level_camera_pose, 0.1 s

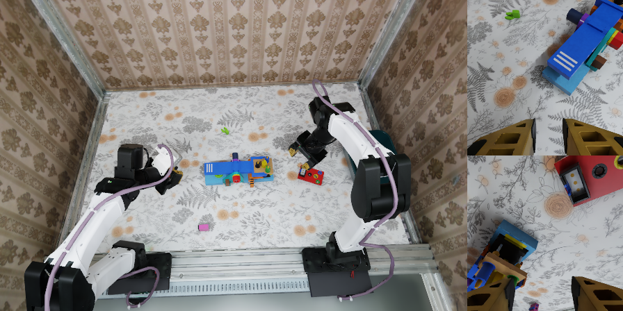R 196 817 444, -31 95 -3, 64 18 -74, 43. L -199 789 393, 54 67 51, 69 0 -72, 21. Camera 939, -2 87 49, 100 2 0
R549704361469595497564518426043 L450697348554567551569500428021

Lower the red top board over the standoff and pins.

R554710364488599504579512440044 L450697348554567551569500428020
